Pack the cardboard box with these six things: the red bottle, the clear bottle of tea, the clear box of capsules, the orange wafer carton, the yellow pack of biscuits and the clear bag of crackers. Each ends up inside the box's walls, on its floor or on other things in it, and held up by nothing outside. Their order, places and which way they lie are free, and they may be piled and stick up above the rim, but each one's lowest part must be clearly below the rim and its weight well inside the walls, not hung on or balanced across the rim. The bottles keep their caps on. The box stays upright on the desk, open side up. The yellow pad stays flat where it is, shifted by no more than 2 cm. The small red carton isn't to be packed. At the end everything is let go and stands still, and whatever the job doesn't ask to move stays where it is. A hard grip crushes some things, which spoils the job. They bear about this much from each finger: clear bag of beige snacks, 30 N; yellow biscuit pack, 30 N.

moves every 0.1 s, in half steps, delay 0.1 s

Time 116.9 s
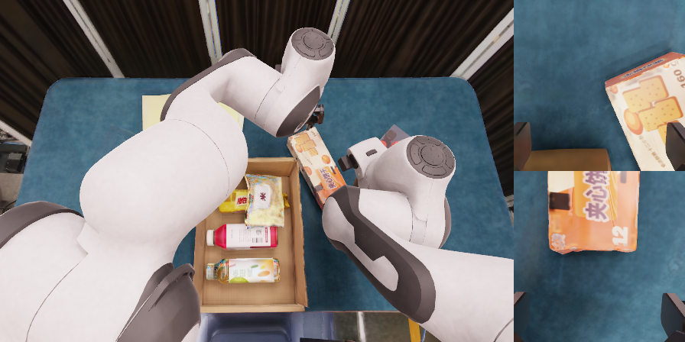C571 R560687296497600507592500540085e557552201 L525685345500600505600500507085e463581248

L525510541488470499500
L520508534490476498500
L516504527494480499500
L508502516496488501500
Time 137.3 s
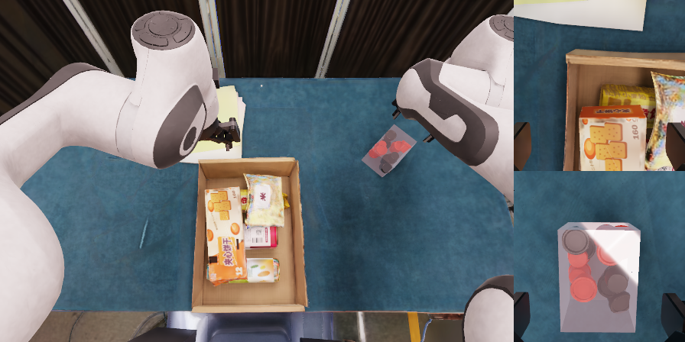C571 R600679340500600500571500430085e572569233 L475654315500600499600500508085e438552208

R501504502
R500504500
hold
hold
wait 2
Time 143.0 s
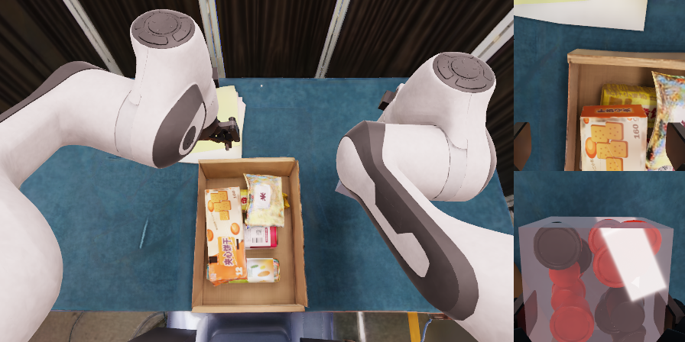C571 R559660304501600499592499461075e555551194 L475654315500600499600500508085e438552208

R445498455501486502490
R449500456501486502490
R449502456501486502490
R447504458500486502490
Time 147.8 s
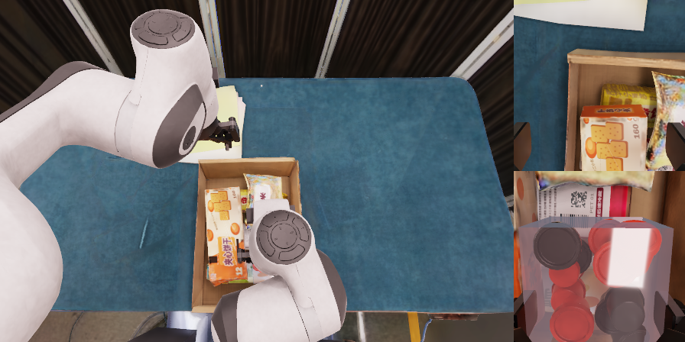C571 R509684262499600499600501507075e549551177 L475654315500600499600500508085e438552208

R501510502
R501504502
hold
hold
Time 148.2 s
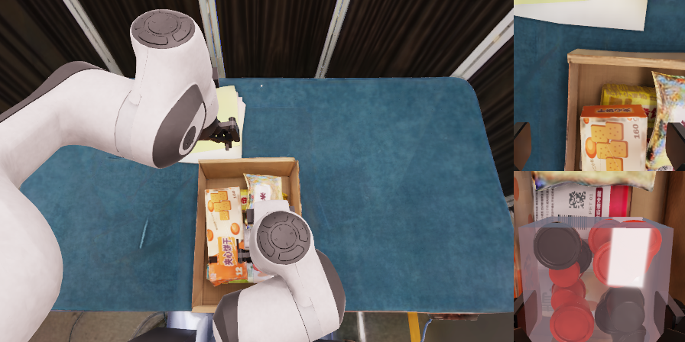C571 R509686262499600499600501507075e548551179 L475654315500600499600500508085e438552208

hold
R500500500500500498514
R500498500500500498510
R500482500500500500510
R502466500
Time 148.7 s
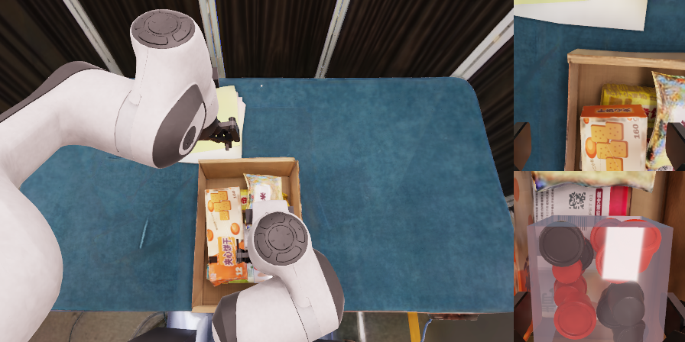C571 R509685262500600500600500506085e549551176 L475654315500600499600500508085e438552208

R500436498
R497420495
R497410495
R499412496
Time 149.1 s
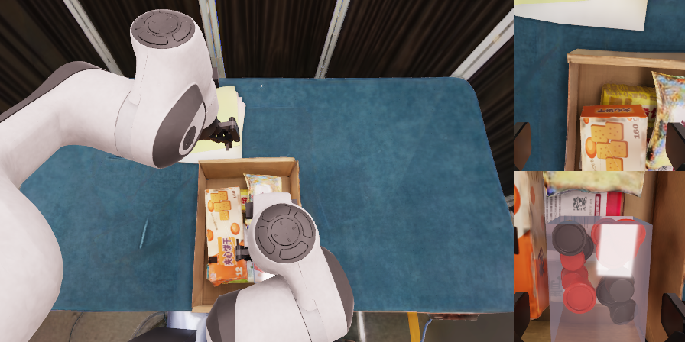C571 R509669263500600500600500506085e551552166 L475654315500600499600500508085e438552208

R501416496
R501414496
R501450496
R499486498
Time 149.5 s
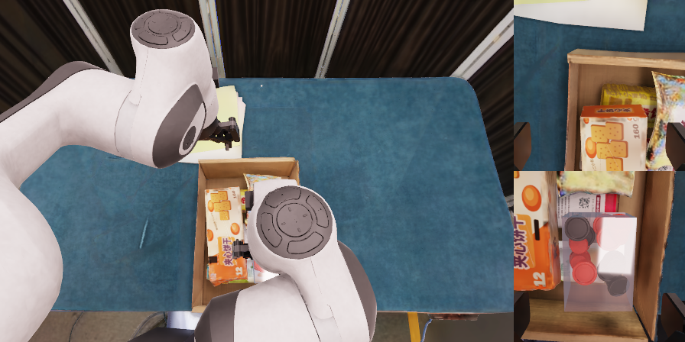C571 R509652262500600500600500506085e554554157 L475654315500600499600500508085e438552208

R500512498
R498506500
hold
hold
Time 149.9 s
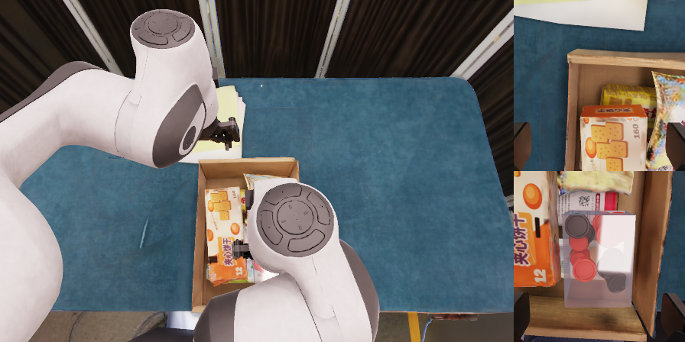C571 R509654262500600500600500507085e554555157 L475654315500600499600500508085e438552208

hold
hold
hold
hold
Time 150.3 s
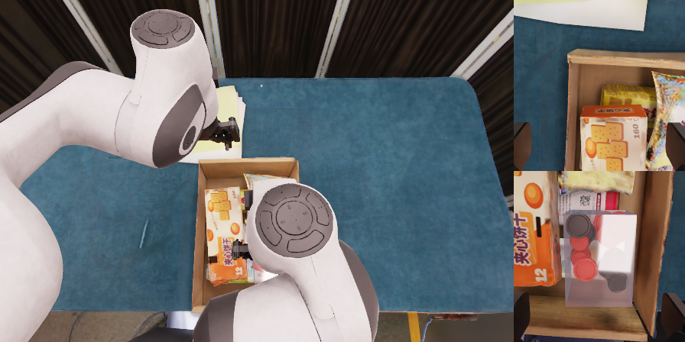C571 R509654262500600500600500507085e554555157 L475654315500600499600500508085e438552208

hold
hold
hold
hold
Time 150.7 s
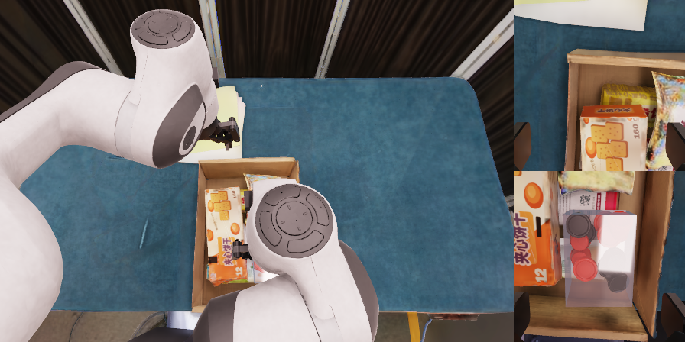C571 R509654262500600500600500507085e554555157 L475654315500600499600500508085e438552208

hold
hold
hold
hold
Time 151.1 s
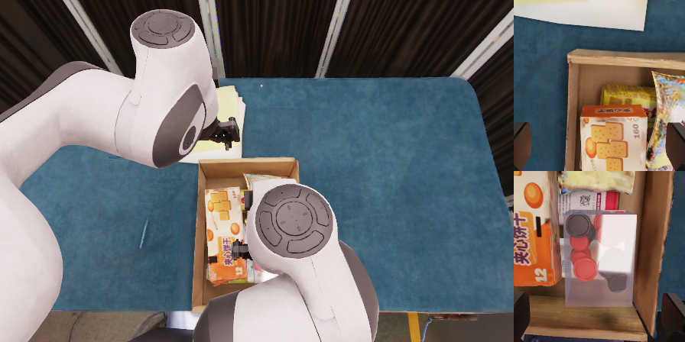C571 R509654262500600500600500507085e554555157 L475654315500600499600500508085e438552208

done
